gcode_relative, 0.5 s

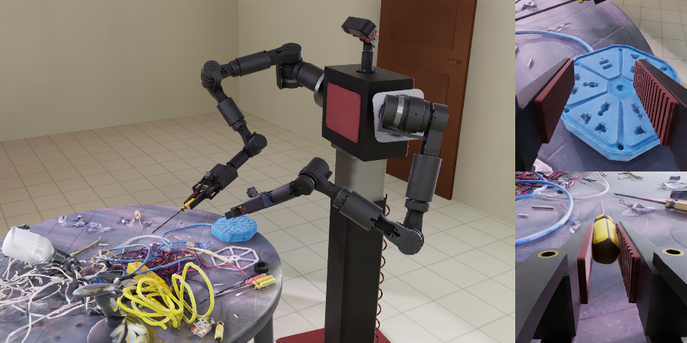R 531 -140 45, 80 51 -31, 54 -84 0, 17. L 435 88 90, 30 -80 -52, -94 -35 0, 48. Camera 933 1679 841, -32 -88 -34, -94 34 0

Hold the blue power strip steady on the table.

T1 G91 G1 X0.3 Y-0.1 Z-8.1 A0.0 B0.0 C0.0 S0.0
T2 G91 G1 X0.0 Y0.0 Z0.0 A0.0 B0.0 C0.0 S49.9
